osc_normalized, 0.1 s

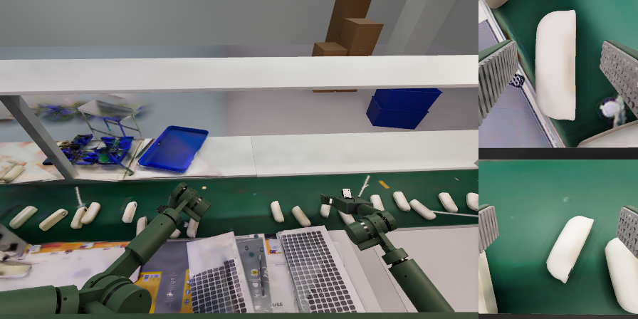R 676 -420 136, 75 -1 -66, -2 -100 0, 85. L 585 310 58, 19 38 -91, 90 -43 1, 64. Base. Camera 110 -1 874, 74 -1 -67, 0 -100 1

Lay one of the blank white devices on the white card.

[0.000, 0.000, 0.000, 0.000, 0.000, 0.000, -1.00, -0.014, 0.003, -0.059, 0.010, 0.014, -0.010, -0.39, 0.000, 0.000, 0.000]
